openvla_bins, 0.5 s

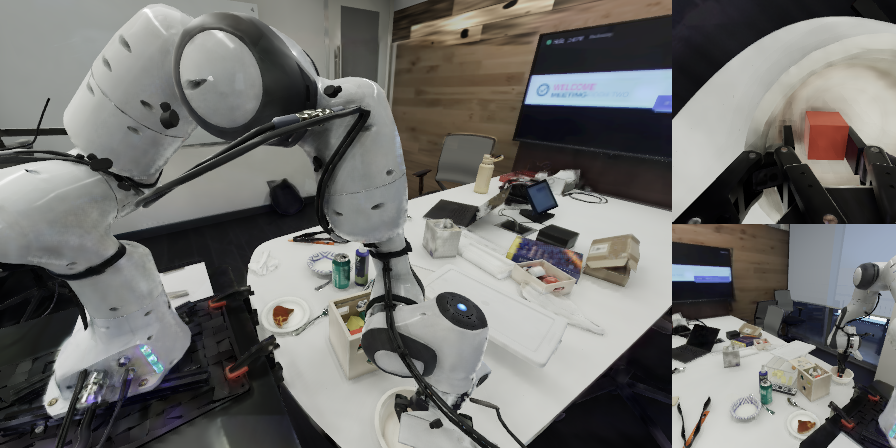R 178 424 536, 1 89 45, -95 -13 29, 43. Camera 649, 0 -90 -44

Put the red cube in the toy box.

128 128 128 128 128 128 124
